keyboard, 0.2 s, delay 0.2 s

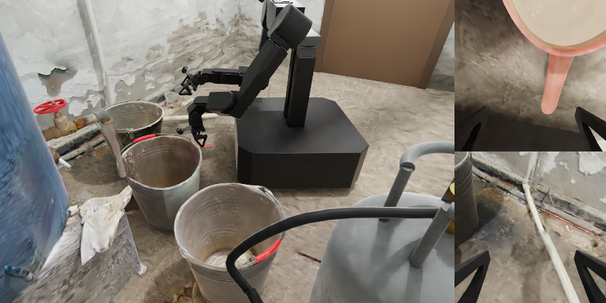R -268 643 1595, -85 52 9, 2 -15 99, 99. L -146 805 1282, 12 99 4, -31 0 95, 99. Base. Camera 956, 0 56 83, 100 0 0

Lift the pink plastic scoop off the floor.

B 8 -3 -1.1
